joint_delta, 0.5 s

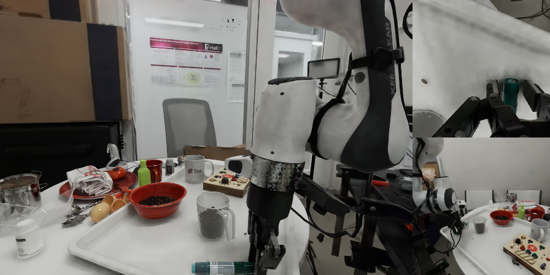R joints 28 43 -14 -146 -34 197 26, 378 143 20, 9 5 -99, -43 90 0, 32. Camera 335 482 322, 40 -90 -18, -92 -40 1

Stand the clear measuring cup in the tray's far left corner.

R470409521462478439510501
